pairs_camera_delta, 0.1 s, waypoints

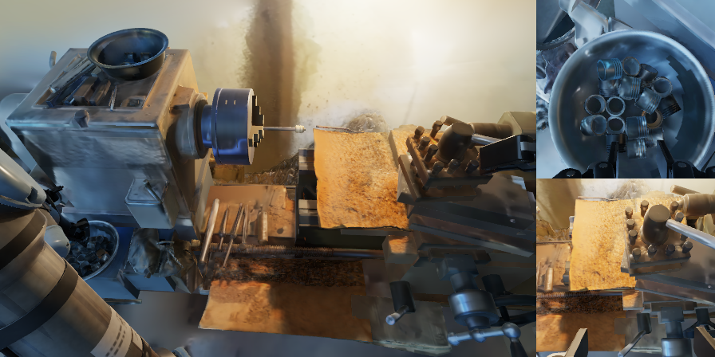R 333 -13 420, 6 17 98, 100 5 -7, 88. L -529 188 860, -6 51 86, 81 -48 35, 36. Camera 758, -2 -63 -77

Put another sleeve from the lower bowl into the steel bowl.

L: position x=+3 y=+33 z=+51 rotation rx=+1.5 ry=-4.5 rz=-3.1 grip=+1
